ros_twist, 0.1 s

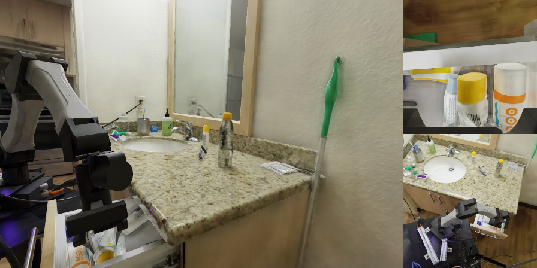R 321 -269 -104, 15 -14 -98, -95 -30 -10, 45. Camera 438 -722 226, 22 96 -15, 98 -22 4

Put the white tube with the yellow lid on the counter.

twist: {linear: {x: 0.000, y: 0.000, z: 0.003}, angular: {x: 0.00, y: 0.00, z: 0.00}}
gripper: {position: 0.045}
